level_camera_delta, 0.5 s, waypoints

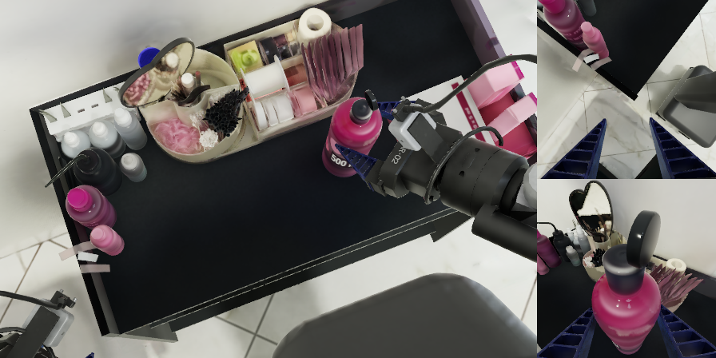R 116 956 295, -75 43 50, 56 1 83, 67. L -258 995 8, 23 88 41, 87 0 -50, 55. Camera 1140, 0 97 23, 100 0 0

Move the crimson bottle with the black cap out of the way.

R499517500500500500478 L500500500500500500501
